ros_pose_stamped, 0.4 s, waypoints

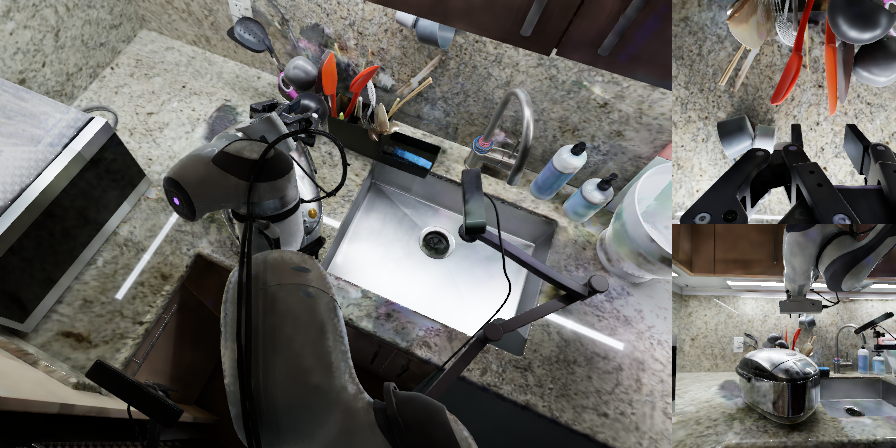R 712 -298 365, 34 -85 -40, 93 38 -1, 34. Camera 245 -1 1008, 34 -27 -90, -62 -78 0
pose: {position: {x: 0.7124, y: -0.2979, z: 0.3650}, orientation: {x: 0.465, y: 0.697, z: -0.307, w: 0.452}}
gripper: {position: 0.0345}

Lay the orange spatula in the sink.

pose: {position: {x: 0.7543, y: -0.3303, z: 0.3440}, orientation: {x: 0.461, y: 0.698, z: -0.309, w: 0.453}}
gripper: {position: 0.0340}
